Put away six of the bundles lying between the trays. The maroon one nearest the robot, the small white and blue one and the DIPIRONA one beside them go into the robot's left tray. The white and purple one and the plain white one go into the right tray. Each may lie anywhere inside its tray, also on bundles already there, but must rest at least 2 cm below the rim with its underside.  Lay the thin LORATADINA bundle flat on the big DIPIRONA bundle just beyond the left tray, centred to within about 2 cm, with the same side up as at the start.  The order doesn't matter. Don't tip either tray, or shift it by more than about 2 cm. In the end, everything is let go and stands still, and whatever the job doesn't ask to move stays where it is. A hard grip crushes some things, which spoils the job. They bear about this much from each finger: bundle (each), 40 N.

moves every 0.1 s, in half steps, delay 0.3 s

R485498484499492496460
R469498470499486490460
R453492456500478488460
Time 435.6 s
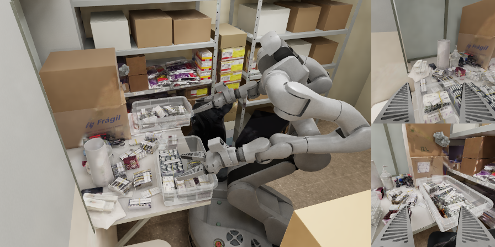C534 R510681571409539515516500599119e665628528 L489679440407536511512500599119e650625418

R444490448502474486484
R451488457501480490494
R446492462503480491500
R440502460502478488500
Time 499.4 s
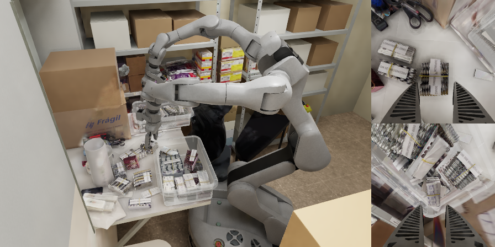C534 R432686603468594515459500409055e535583603 L448718526487598513542493591082e499589461

L498512498
L498512498
L498514498
L498510498
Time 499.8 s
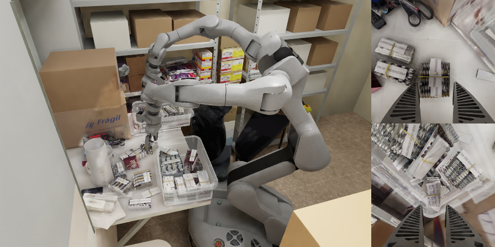C534 R432686603468594515459500409055e535583603 L448720526487598513542493591082e499591461

L500504498
hold
hold
hold
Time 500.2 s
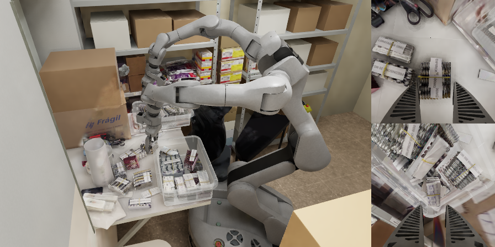C534 R432686603468594515459500409055e535583603 L448722526487598513542493591082e500592462

hold
hold
hold
hold
L500500500500500500495
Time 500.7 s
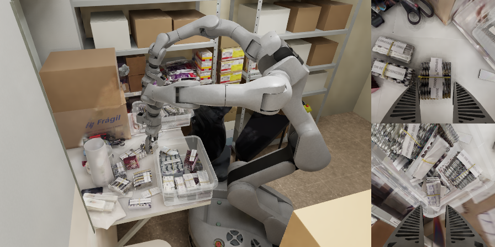C534 R432686603468594515459500409055e535583603 L448722526487598513542494591082e500592462

L500500500500500500495
L500500500500500500492
L500500500500500500492
L500500502500500500492
L500500502500500500492
L500500500500500500492
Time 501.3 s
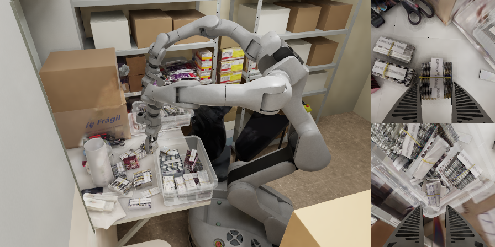C534 R432686603468594515459500409055e535583603 L448722526487598513542494591071e500592462

L500500500500500500495
L500500500500500500495
L500500500500500500506
hold
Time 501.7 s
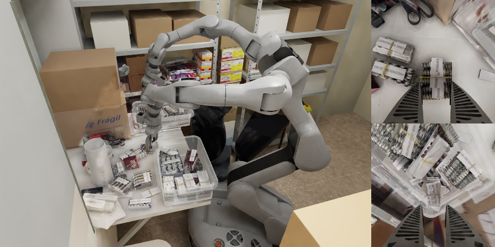C534 R432686603468594515459500409055e535583603 L448722526487598513542494591068e500592462

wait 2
L501474508500510500500
L502446516500520500500
L501412510500530502500
L502390500500536502500
L505384481500538500500
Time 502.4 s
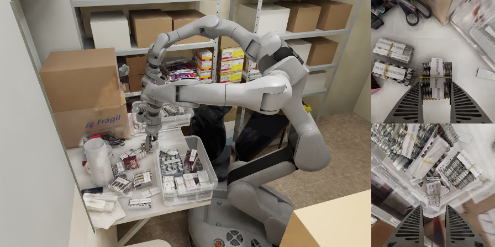C534 R432686603468594515459500409055e535583603 L448720527488598513546494589068e500590462

L507386469500538500500e499432454
L523402450500538500500e497436426
L539422434500536500500
L543450433500532500500
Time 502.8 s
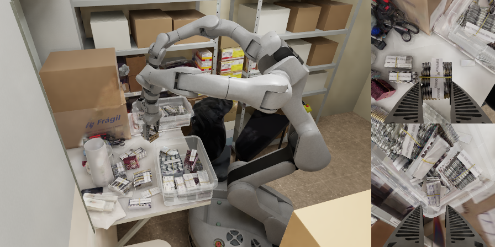C534 R432686603468594515459500409055e535583603 L449696525491598517569494572068e500576456

L541472437500526500500
L545484439500524500500e512466430
L527488464500514500500e513466464
L524492468500514502500
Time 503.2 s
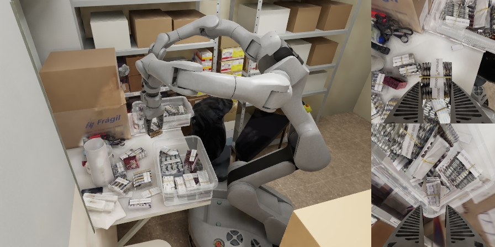C534 R432686603468594515459500409055e535583603 L456686514495598518583494556068e500567442

L534500457500522502500
L548506444500526498500
L549518450502524498500e514488445
L548530456502524500500e514490456
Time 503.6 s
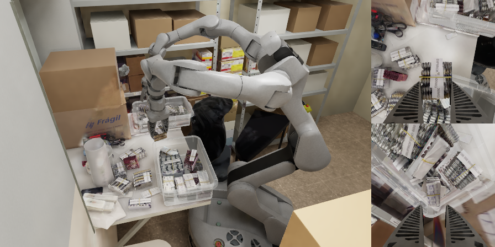C534 R432686603468594515459500409055e535583603 L464686503497598518590495542068e502563431

L527514478502516502500
L517520491500510500500
L512534496500510500500
L516538498500510498500
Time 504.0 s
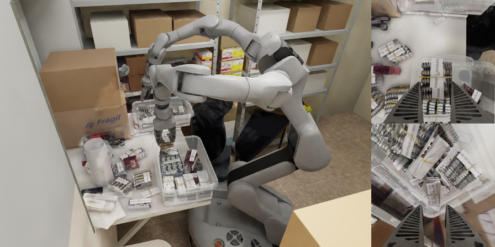C534 R432686603468594515459500409055e535583603 L473690495501598519596494528068e504562422

L516532498500508498500
L510522499
L508518501e499498506
L506516501e499498506
